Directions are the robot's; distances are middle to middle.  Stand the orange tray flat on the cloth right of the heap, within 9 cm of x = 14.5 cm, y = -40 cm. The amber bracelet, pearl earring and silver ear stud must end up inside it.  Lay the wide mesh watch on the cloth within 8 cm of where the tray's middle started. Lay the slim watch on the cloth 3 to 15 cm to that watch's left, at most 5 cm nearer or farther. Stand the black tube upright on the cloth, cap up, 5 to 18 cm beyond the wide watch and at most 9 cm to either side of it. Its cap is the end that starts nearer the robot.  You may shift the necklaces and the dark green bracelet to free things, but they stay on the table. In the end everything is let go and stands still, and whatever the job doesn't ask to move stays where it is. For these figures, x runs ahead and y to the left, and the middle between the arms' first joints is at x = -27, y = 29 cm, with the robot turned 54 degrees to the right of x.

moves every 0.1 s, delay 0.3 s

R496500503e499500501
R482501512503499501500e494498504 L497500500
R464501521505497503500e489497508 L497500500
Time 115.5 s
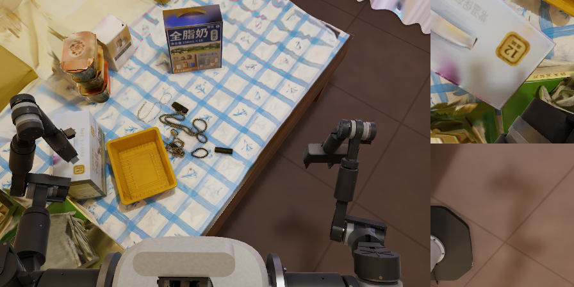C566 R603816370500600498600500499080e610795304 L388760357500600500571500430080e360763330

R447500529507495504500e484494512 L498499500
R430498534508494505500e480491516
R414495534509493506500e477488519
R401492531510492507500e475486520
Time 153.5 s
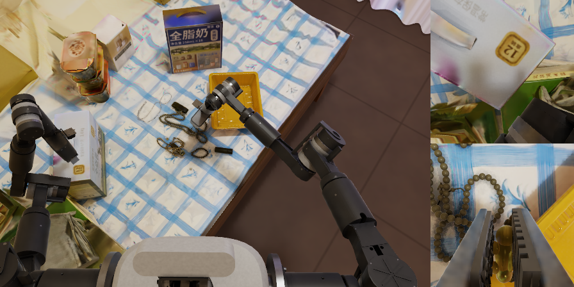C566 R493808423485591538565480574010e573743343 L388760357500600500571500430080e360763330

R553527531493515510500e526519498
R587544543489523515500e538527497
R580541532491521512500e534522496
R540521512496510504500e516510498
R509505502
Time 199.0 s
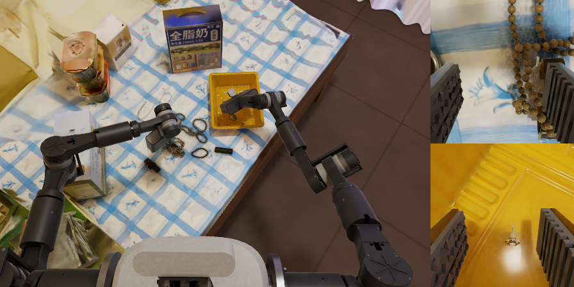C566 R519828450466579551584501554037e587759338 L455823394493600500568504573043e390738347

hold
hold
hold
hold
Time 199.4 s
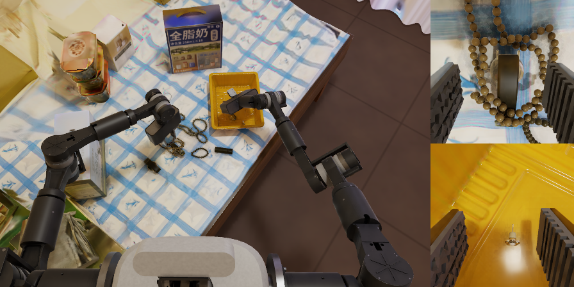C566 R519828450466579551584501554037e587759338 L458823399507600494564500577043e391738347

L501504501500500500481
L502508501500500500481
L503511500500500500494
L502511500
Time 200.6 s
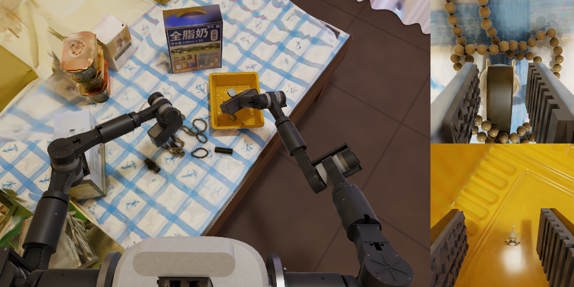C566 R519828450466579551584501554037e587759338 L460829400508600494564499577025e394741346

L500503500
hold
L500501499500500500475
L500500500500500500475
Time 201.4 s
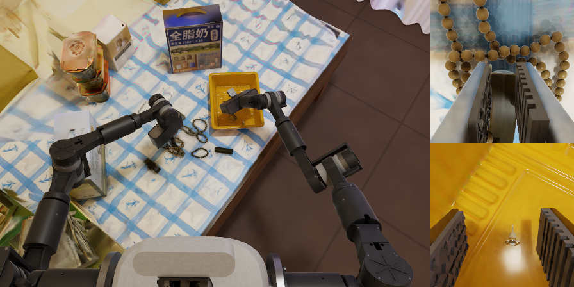C566 R519828450466579551584501554037e587759338 L460831400508600494564499577012e395742346

hold
hold
hold
hold
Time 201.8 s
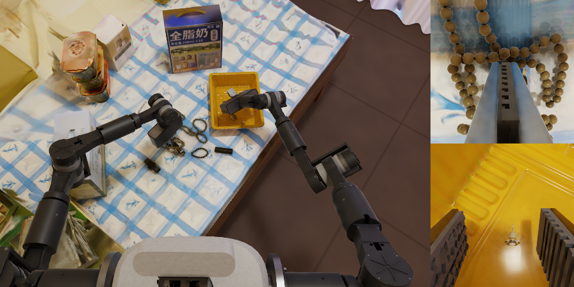C566 R519828450466579551584501554037e587759338 L459831400507600495564499577000e394742346

L500498500502500502500
L501496499504500504500
L501495499505500506500
L501493499505500507500
L502493499505501506500
L502493500505501506500
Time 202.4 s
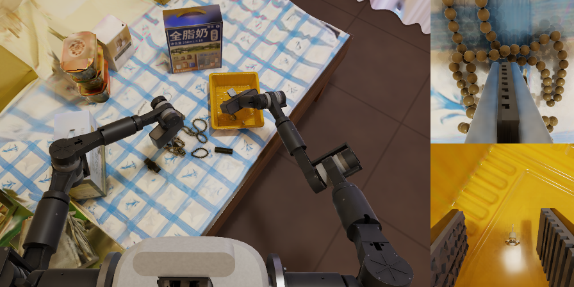C566 R519828450466579551584501554037e587759338 L460831400503600498564499577000e395741346

L501494499504501505500
L502495499503501503500
L501497500
hold
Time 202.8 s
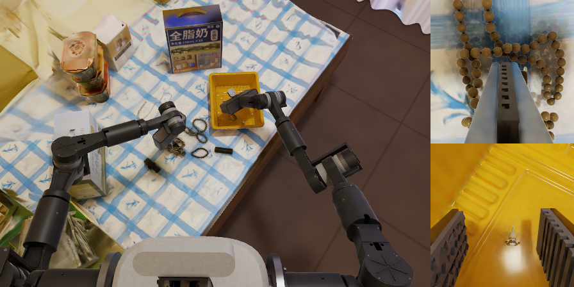C566 R519828450466579551584501554037e587759338 L460828399494600505564500577000e397739347

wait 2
L500500500501500500530
L500500500501500500530
L500500500500500500517
hold
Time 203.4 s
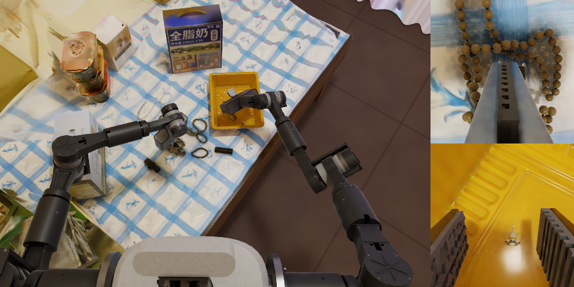C566 R519828450466579551584501554037e587759338 L460828399492599508564499577006e397738347

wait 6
L501501501497501498494
L501501502495503496494
L501502503495503494500
L501503502494503493500
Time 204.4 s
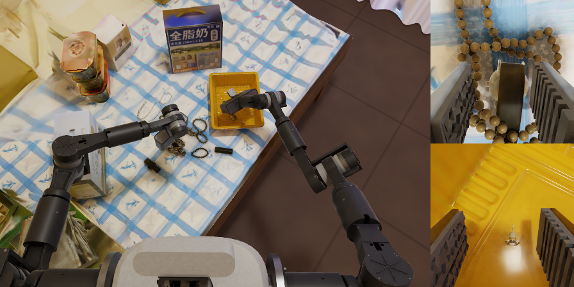C566 R519828450466579551584501554037e587759338 L461828399492599507565500576028e397738347

L500504502495502494500
L500504502496501495500
L500503501498501498500
L500503500
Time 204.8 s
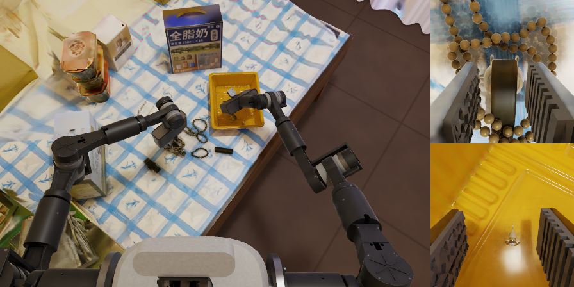C566 R519828450466579551584501554037e587759338 L462828400501600499569500572024e397739346

L500503499
L500504500
L500504500
L500503500
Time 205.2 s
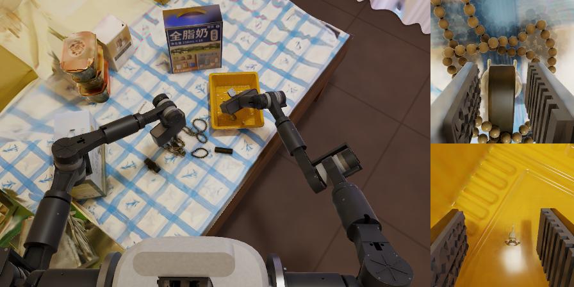C566 R519828450466579551584501554037e587759338 L461829401504600497569499572024e397740346

L500503500
L500503500
L500503499
L500502499
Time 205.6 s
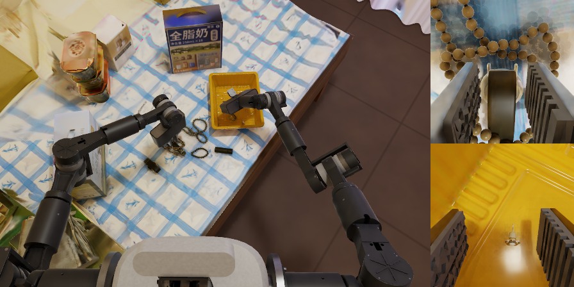C566 R519828450466579551584501554037e587759338 L461831401504600497569499572024e397741346

L500502500
L500503500
L500503500
L500503500
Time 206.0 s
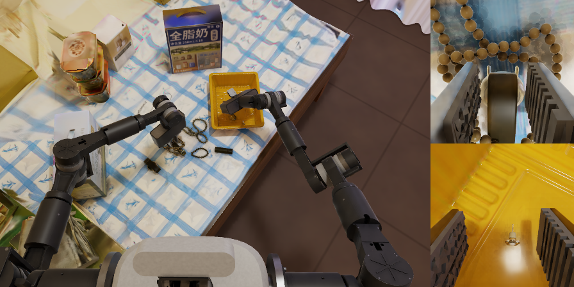C566 R519828450466579551584501554037e587759338 L461831401504600497569499572024e397741346

L500503500
L500502499
L500502499
hold
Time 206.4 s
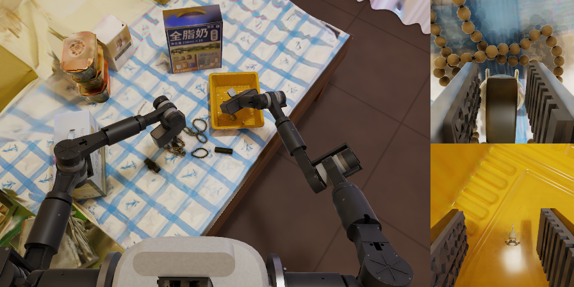C566 R519828450466579551584501554037e587759338 L461833401504600497569499572024e398742346

hold
hold
hold
L500501500
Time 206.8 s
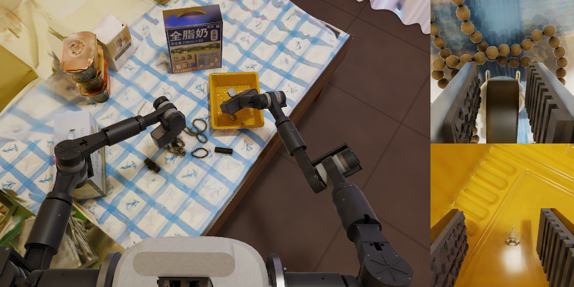C566 R519828450466579551584501554037e587759338 L461833401504600497569499572024e398742345

L501502500
L501501499500500500476
L500500500500500500476
L500500500500500500485
L500500500500500500485
L500500500500500500486
L500498500502500502490
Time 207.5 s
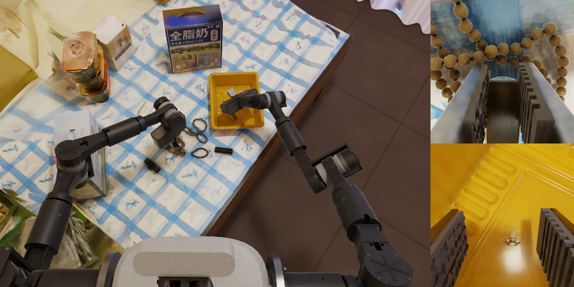C566 R519828450466579551584501554037e587759338 L461834401504600497569499572015e398742345

L500496500503500504490
L501494499505500505490
L502493499506500506490
L501493499506501506490
L501494499506501505490
L501495499504501504490
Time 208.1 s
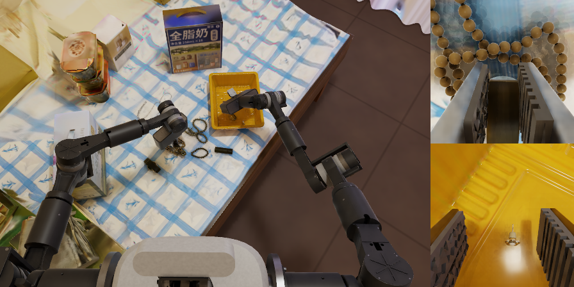C566 R519828450466579551584501554037e587759338 L462832400498600503569499573015e398741346

L501496500503500504490
L501498500
hold
hold
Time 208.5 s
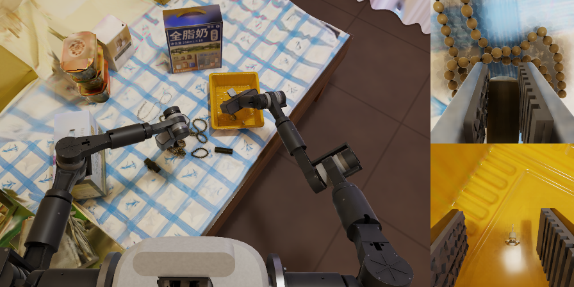C566 R519828450466579551584501554037e587759338 L462830400491599510569499572015e399739346

hold
L497498500502500504490e504497500
L491494502510501515490e518492501
L488485506519501525490e534486500
L492473510526502528490e542483498
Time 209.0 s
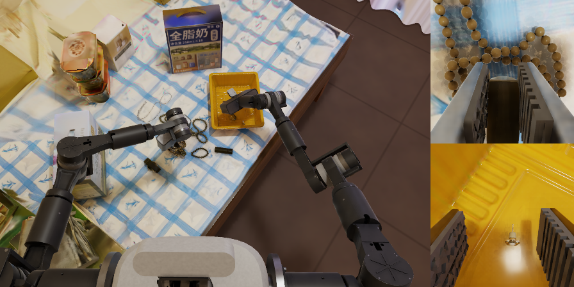C566 R519828450466579551584501554037e587759338 L462830400488599511569500572015e402738346

L498466513527503524490e539484496
L502474508519503514490e526489497
L503489503507502505490e510495499
L501498500
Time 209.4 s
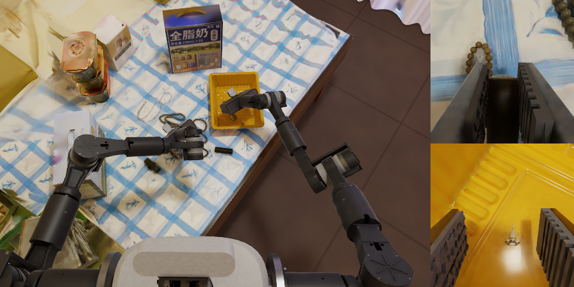C566 R519828450466579551584501554037e587759338 L456821404456580539568502573015e413733346

hold
hold
hold
L492500497497500499490e490498503
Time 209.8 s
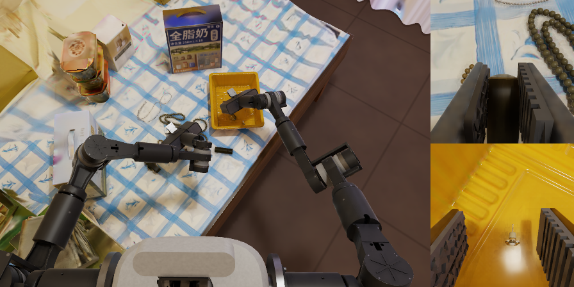C566 R519828450466579551584501554037e587759338 L458817404451572549570499571015e417730346

L472498487488499497490e463491510
L451489476479498493490e432483514
L443475470476499489490e411477510
L446463468479502486490e406476502
L456460471485503487490e418479494
L471470482491502491490e447487493
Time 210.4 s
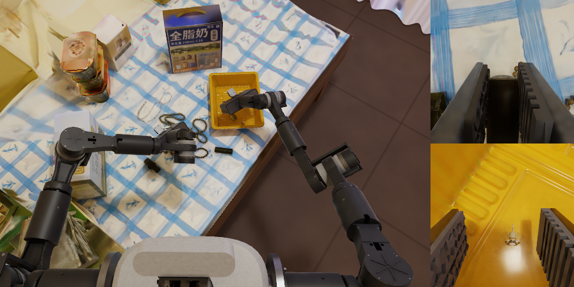C566 R519828450466579551584501554037e587759338 L445814396456584531571511570015e400726349

L488487495497501496490e478495496
L497497500
hold
hold
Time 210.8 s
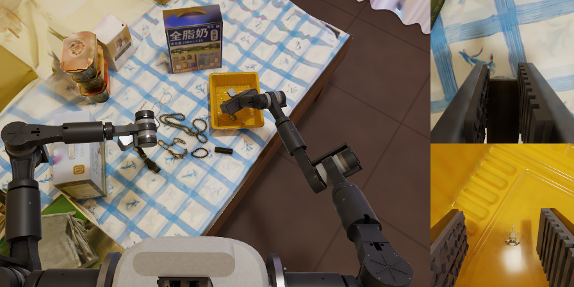C566 R519828450466579551584501554037e587759338 L429801386470594514575514565015e371719348

hold
L498509497498501497490e493506498
L493531491492503490490e476521491
L486551484487504484490e459537482
L480559479486504481490e450543473
L478552480489502482490e453538471
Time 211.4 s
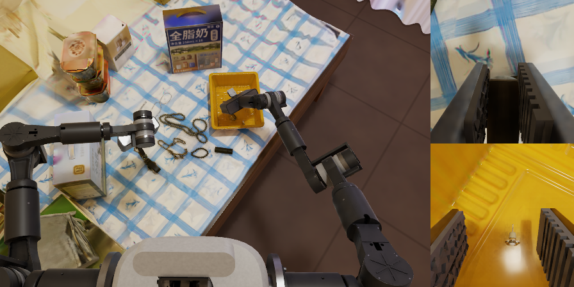C566 R519828450466579551584501554037e587759338 L430804385476596512578512562015e368721347

L482534487494500488490e467525477
L489514494498499496490e486510490
L496504498
hold
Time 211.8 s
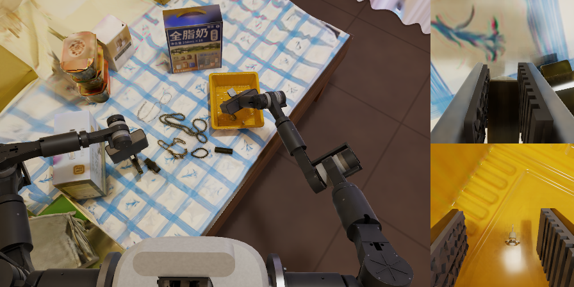C566 R519828450466579551584501554037e587759338 L423825378501600497583501555014e351735338

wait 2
L500505500
L500509500
L500510499
L500510499
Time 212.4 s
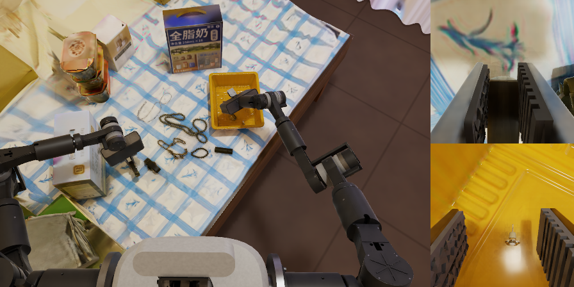C566 R519828450466579551584501554037e587759338 L421827377504600496583499556014e348738335

L500506499
L500504499
L500505500
L500504500500500500516
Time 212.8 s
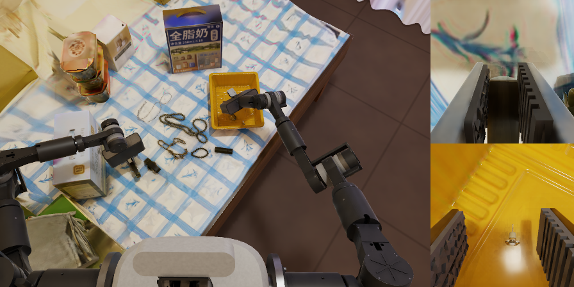C566 R519828450466579551584501554037e587759338 L421830377504600496582499557014e348739335

L500502499500500500516
L500500500500501500507
hold
hold
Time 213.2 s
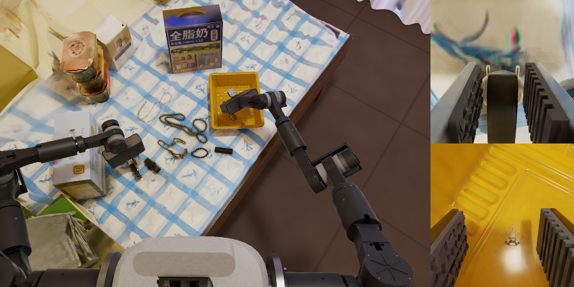C566 R519828450466579551584501554037e587759338 L421832377504600496582499557026e348740335

hold
L500495500
L500490500
L500488500
L500488500
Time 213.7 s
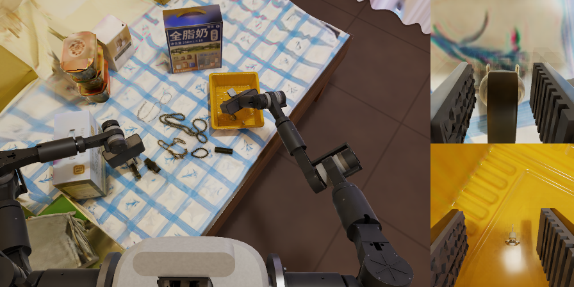C566 R519828450466579551584501554037e587759338 L421832377504600496583499556029e348740335

L500488501
L500488501
L500493501
L500498501
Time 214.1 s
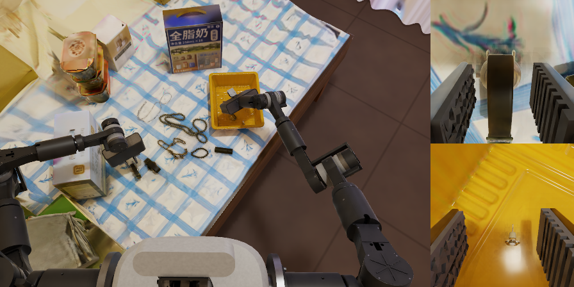C566 R519828450466579551584501554037e587759338 L422828376504600496583499555029e348738336

hold
hold
L501488496e498495500
L503461486500504500500e492484500
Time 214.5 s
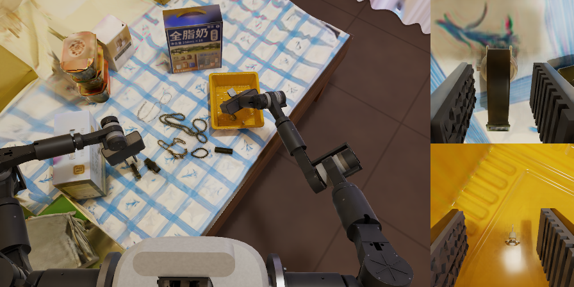C566 R519828450466579551584501554037e587759338 L422825377504600496583499555029e348736336

L503434476501509500500e485474498
L498423471503511501500e482468496
L493431473505510501500e482470495
L493455482505507501500e488480495
L497482494502503501500e495492498
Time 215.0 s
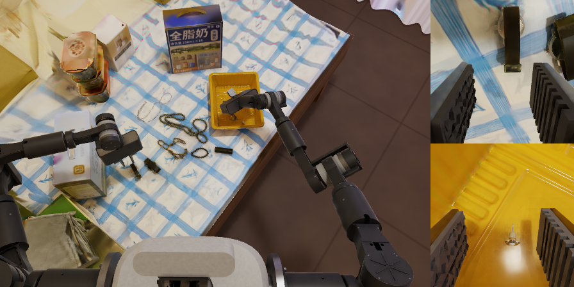C566 R519828450466579551584501554037e587759338 L423806368502600495588500548029e344730336

L500496500
hold
hold
hold
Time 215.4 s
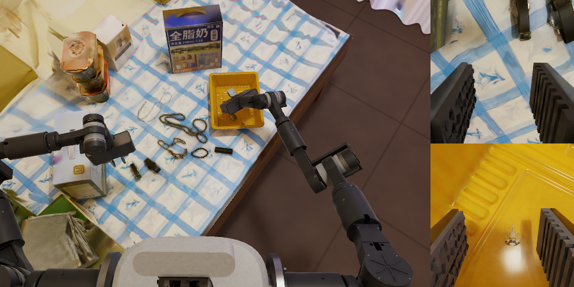C566 R519828450466579551584501554037e587759338 L420790362501600500591499540029e340722334

R498497497500498500500e503502499
R493489487499491501500e511505498
R488479473499482501500e521509496
R487471458500475501500e529512493
R487466444500470502500e533514491
R491466434501468502500e534513490
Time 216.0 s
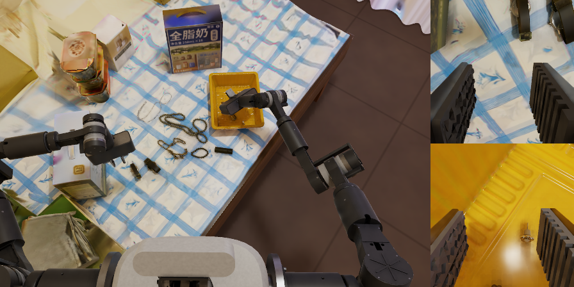C566 R517824445460579546577502563037e590760337 L420790362501600500591500540029e340722334

R494469433503469502500e532511490
R499477442503474501500e525508491
R502487463502484500500e515504495
R502496487501494500500e506502498
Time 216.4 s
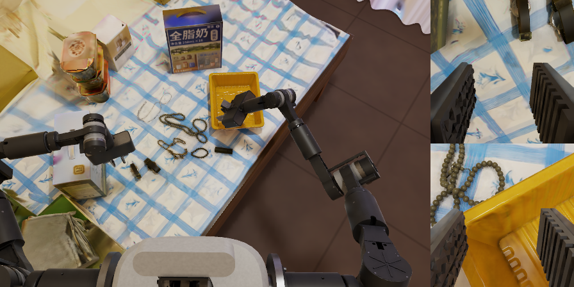C566 R510809419441578523540503592037e602765334 L420790362501600500591500540029e340722334

R501500498
hold
hold
hold
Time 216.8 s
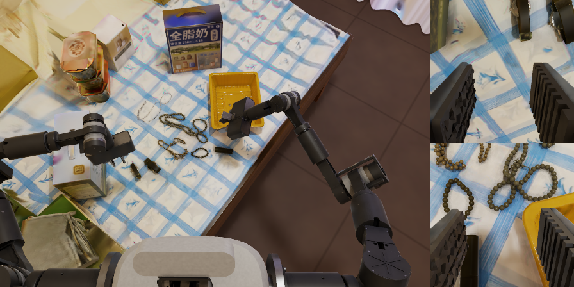C566 R510804406437577513521501598037e609768331 L420790362501600500591500540029e340722334

R502522490500498500500e504512490
R507562469500495501500e511533471
R509571461499495501500e514537465
R506540476e507520480
R502510494
hold
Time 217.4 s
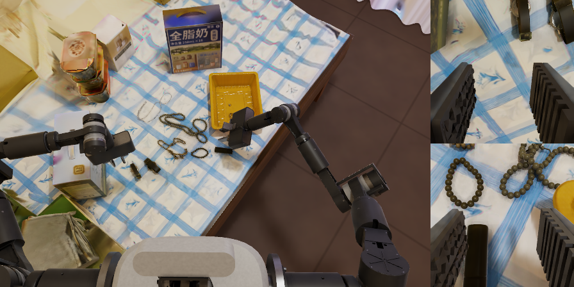C566 R511819399436576510516500599037e610774326 L420790362501600500591500540029e340722334

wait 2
R500505500
R500511500
R500512500
R500512499500501500500
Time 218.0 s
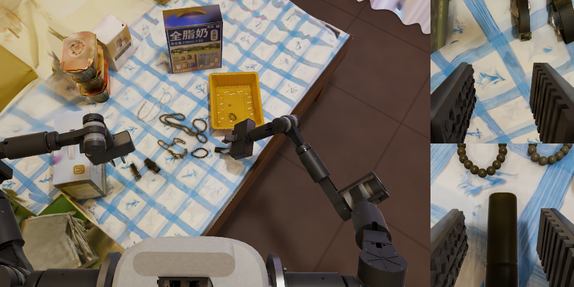C566 R513826395436576509515501599037e612778321 L420790362501600500591500540029e340722334

R500509499
R499508499
R499508500
R500506500
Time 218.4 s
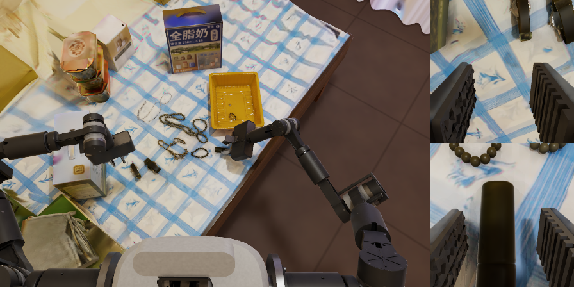C566 R513830395436576510515501599037e612780320 L420790362501600500591500540029e340722334

R500505499
R500505499
R499503500500500500495
R499501500500500500495
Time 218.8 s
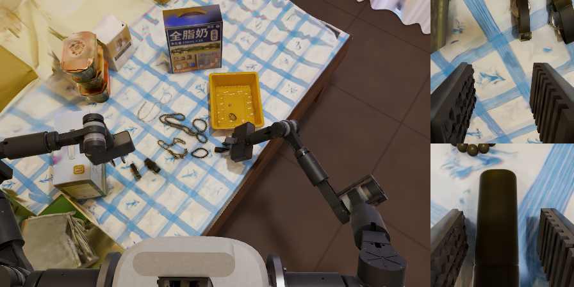C566 R513833395436576510516501599037e611780319 L420790362501600500591500540029e340722334

hold
hold
hold
hold
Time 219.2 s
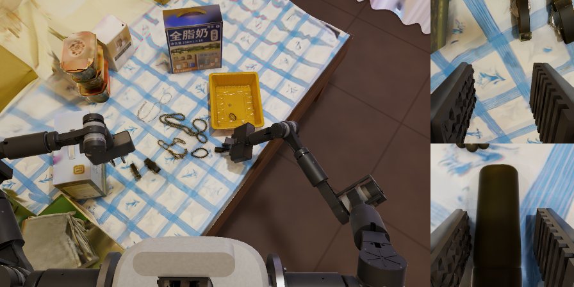C566 R513834395436576510516501599033e611781319 L420790362501600500591500540029e340722334

R500499500500500500495
R500500500500500500495
R500500500500500500490
R500500500500500500490
R500500500500500500490
R500500500500500500495
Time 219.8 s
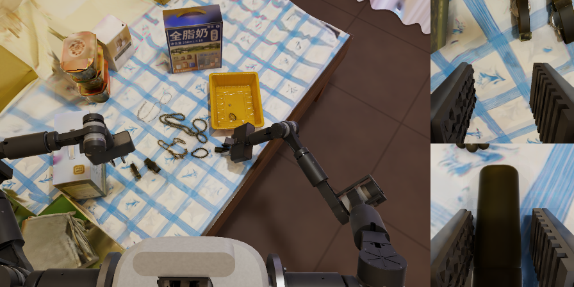C566 R513834395436576510516501599026e611781319 L420790362501600500591500540029e340722334

R500500500500500500495
R500495500500500500495
R501491500500500500505
R500489501
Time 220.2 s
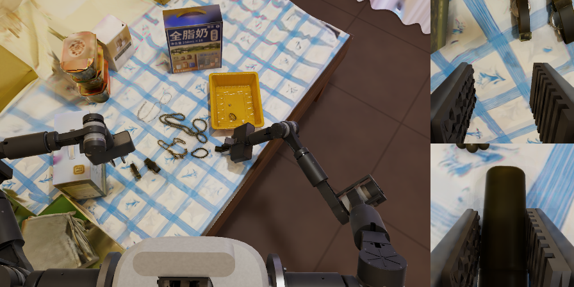C566 R513834395436576510516501599023e611781319 L420790362501600500591500540029e340722334

R500489501
R500488500
R501488500
R500493501
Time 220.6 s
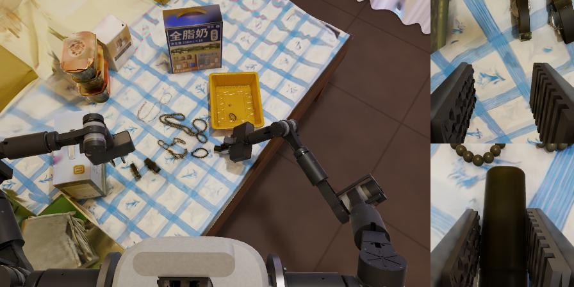C566 R512831395436576509515501599023e611780320 L420790362501600500591500540029e340722334

hold
hold
hold
Re500500500
